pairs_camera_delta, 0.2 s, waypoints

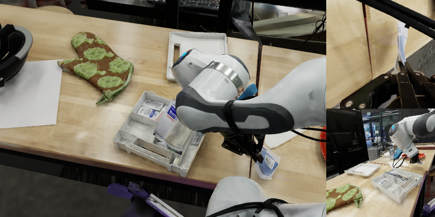R 248 131 900, 61 72 34, 69 -26 -68, 5. Camera 867, 0 -60 -80

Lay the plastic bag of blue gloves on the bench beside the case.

position x=+1 y=+17 z=+19 rotation rx=+0.9 ry=+0.0 rz=+0.3 grip=-5
